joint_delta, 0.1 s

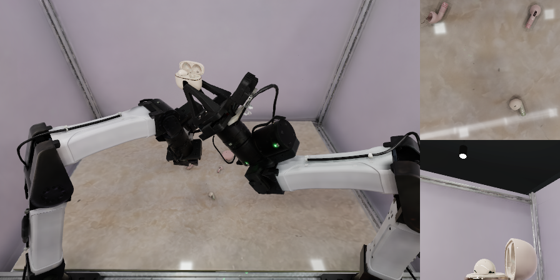R joints 61 99 68 77 -3 2, 220 23 479, 29 65 71, 91 -42 2, 23. L joints -49 116 109 -64 -6 -45, 316 58 160, 27 -18 -95, -9 -98 16, 25. Camera -153 -16 674, 75 2 -67, 1 -100 -2

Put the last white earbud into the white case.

R505491502466507515477 L498577586454542453499
